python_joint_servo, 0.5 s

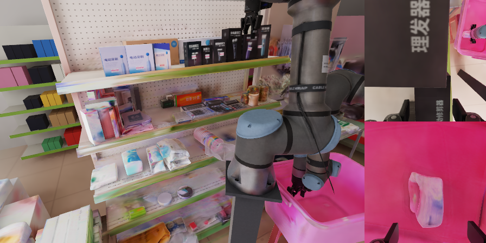R joints -38 -172 -107 1 92 -163, 365 -38 -736, -10 -7 -99, -57 82 0, 85. L joints -78 -107 -56 -108 91 -291, 607 291 124, -2 1 -100, -84 -54 1, 57. Camera -504 397 146, 88 22 -43, 23 -97 -5
right.servo_j([-0.666, -2.994, -1.862, 0.023, 1.600, -2.851])
right.gripper.move(0.085)
left.servo_j([-1.370, -1.863, -0.970, -1.892, 1.584, -5.086])
left.gripper.move(0.057)

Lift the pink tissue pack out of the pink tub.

left.servo_j([-1.370, -1.946, -0.680, -2.099, 1.582, -5.087])
left.gripper.move(0.058)
